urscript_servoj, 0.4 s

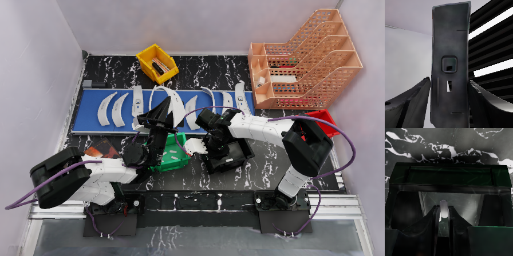R joints 51 96 60 -49 -15 -55, 166 -75 50, -14 22 -97, 95 31 -6, 9. L joints -60 72 16 87 -41 -105, 226 81 329, 90 -22 38, -14 67 73, 47. Camera -203 36 946, 49 -2 -87, -2 -100 1
servoj([0.8971, 1.6691, 1.0409, -0.8497, -0.2576, -0.9609]) # right
rq_move(231) # right
servoj([-1.0475, 1.2598, 0.2758, 1.5152, -0.7175, -1.8387]) # left
rq_move(121) # left

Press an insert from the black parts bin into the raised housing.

servoj([0.8750, 1.5824, 1.2108, -1.1031, -0.2833, -0.9886]) # right
rq_move(255) # right
rq_move(247) # left
